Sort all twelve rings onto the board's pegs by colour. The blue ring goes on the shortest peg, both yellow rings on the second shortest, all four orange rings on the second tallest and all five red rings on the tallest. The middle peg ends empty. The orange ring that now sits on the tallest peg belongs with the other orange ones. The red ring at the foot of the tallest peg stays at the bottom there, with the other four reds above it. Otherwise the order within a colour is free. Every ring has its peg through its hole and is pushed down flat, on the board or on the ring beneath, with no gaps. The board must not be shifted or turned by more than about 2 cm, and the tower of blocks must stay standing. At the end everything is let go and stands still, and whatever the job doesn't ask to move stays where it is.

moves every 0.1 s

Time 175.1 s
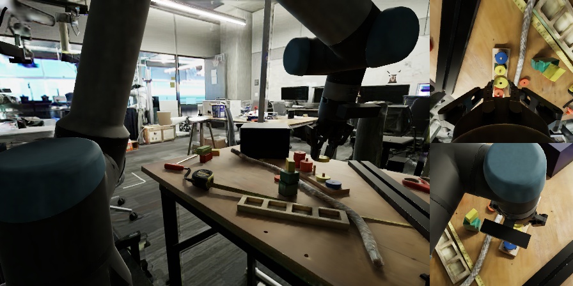C512 R573544397494597524403500476033

R502501494500505500490
R501502497
R500502498
R500502498
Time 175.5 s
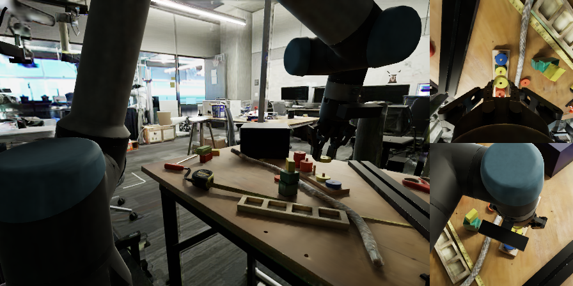C512 R573544396495597524402501479033

R500502498
R500501499
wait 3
R500504499
R500507499
R500510498
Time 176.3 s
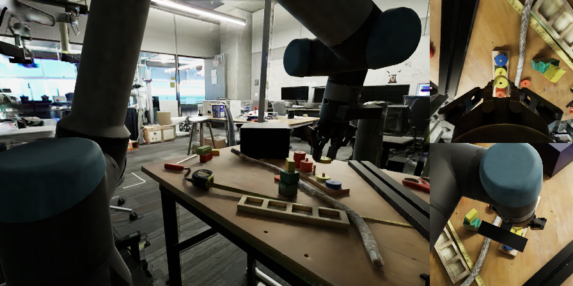C512 R573545396496597524402501479033

R500510498
R500511498
R500511499
R500511499
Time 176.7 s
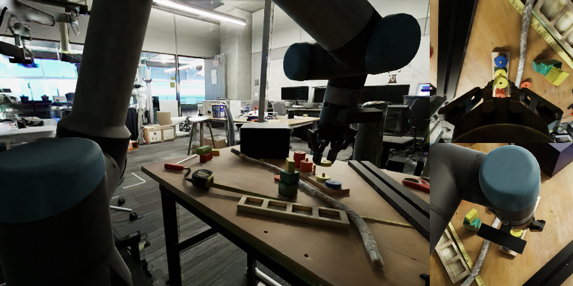C512 R573547395496597524402501480033

R500511500
R500510500
R500509500
R500509500
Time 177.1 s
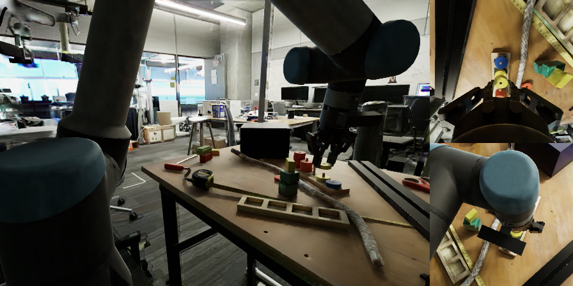C512 R573549395496597524402501480033

R500508500
R500507500
R500507500
R500507500
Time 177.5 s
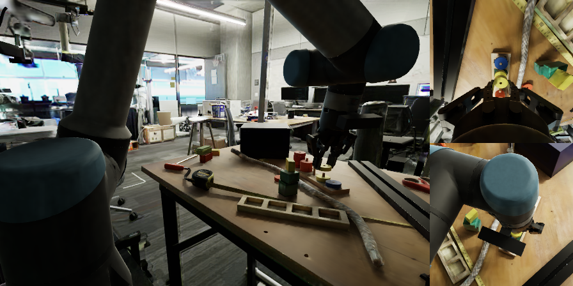C512 R573550395496597524402501480033

R499506500
R499506500
R499506500
R500506500
